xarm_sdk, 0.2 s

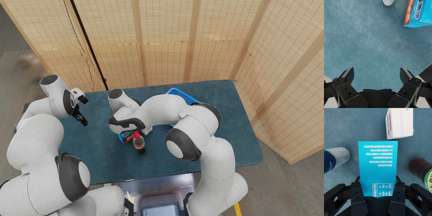R 451 158 142, 0 0 -100, -79 -61 0, 44. L 437 392 277, 0 0 -100, -68 -73 0, 85. Camera -97 -27 1148, 55 -3 -83, -7 -100 -1
right.set_servo_cartesian([450.8, 158.0, 142.0, 179.8, 0.1, -52.2])
right.set_gripper_position(442)
left.set_servo_cartesian([436.8, 391.6, 276.8, 179.9, -0.2, -43.2])
left.set_gripper_position(846)

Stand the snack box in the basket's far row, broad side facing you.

right.set_servo_cartesian([449.9, 158.2, 155.1, 179.8, 0.1, -52.2])
right.set_gripper_position(42)
left.set_servo_cartesian([436.8, 391.7, 276.8, 179.9, -0.2, -43.2])
left.set_gripper_position(845)
